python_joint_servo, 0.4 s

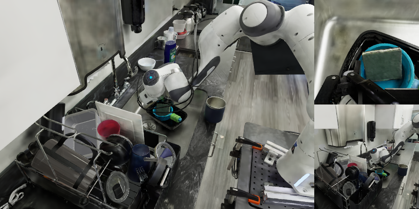R joints -45 60 34 -95 -92 124 -50, 631 -271 -31, 7 -57 -82, -100 -7 -4, 84. Camera 308 590 705, 29 -71 -63, -92 -38 0
arm.servo_j([-0.780, 1.041, 0.599, -1.667, -1.607, 2.169, -0.880])
arm.gripper.move(0.084)

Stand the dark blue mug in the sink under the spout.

arm.servo_j([-0.878, 0.889, 0.696, -1.772, -1.286, 2.087, -0.769])
